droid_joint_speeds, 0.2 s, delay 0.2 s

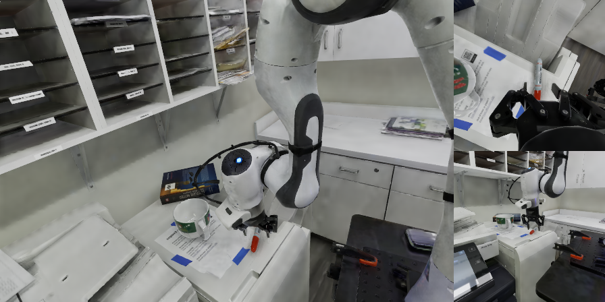R joints 3 26 -15 -142 -68 168 -51, 436 -100 24, 8 -33 -94, -97 -26 1, 68. Camera 174 408 606, 49 -75 -45, -86 -49 -13

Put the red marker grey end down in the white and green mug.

[0.00, 0.00, 0.00, 0.00, 0.01, 0.00, -0.01, 0.23]
